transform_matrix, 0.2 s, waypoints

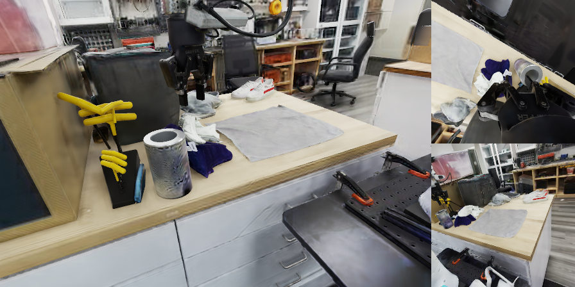R 386 412 226, 0 2 -100, -44 90 2, 50. Camera -104 561 374, 82 -33 -47, -40 -91 -6
matrix: -0.896 -0.444 0.003 0.386 -0.444 0.896 0.020 0.412 -0.012 0.017 -1.000 0.226; gripper: 0.050

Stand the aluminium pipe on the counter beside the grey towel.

matrix: -0.885 -0.466 -0.003 0.397 -0.466 0.885 0.006 0.458 0.000 0.007 -1.000 0.193
